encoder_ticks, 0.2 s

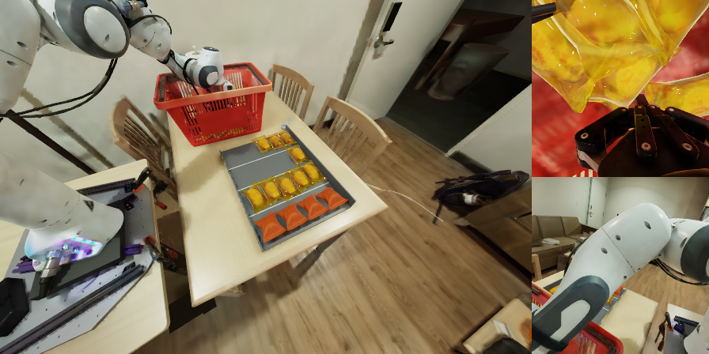R joints 34 56 4 -79 3 133 -21, 555 454 23, -9 6 -99, -82 55 11, 2. Camera 385 -421 575, 29 53 -80, 88 -48 -1
2438,2687,2097,1151,2086,3563,1813,2

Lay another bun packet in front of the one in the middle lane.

2445,2627,2097,1038,2088,3616,1826,2
